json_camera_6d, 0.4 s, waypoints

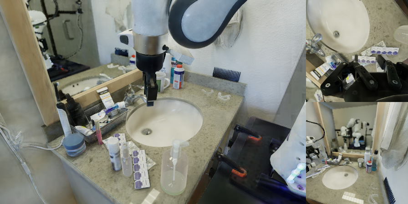R -14 -15 568, -4 75 66, 16 66 -74, 54. Camera 500, 0 -86 -51
{"arm": {"position": [-0.014, -0.015, 0.568], "rotation": [0.986, -0.080, 0.143, 0.161, 0.658, -0.735], "gripper": 0.054}}

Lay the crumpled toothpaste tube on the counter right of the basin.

{"arm": {"position": [-0.132, -0.041, 0.715], "rotation": [0.915, -0.326, 0.236, 0.401, 0.689, -0.603], "gripper": 0.054}}
